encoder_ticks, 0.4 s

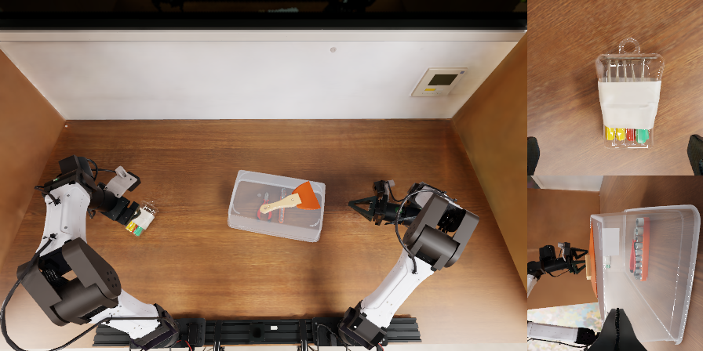R joints -34 135 87 -97 -71 -59, 345 -293 103, 31 93 -19, -3 -19 -98, 0. L joints 28 102 81 -59 9 58, 336 404 115, 21 -7 -97, -49 -87 -4, 92. Camera 26 -8 896, 47 -1 -88, -1 -100 1
1658,3580,3032,946,1244,1380,0,2370,3205,2972,1380,2156,2710,92

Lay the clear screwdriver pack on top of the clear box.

1658,3580,3032,946,1244,1380,0,2356,3272,2866,1513,2154,2676,92
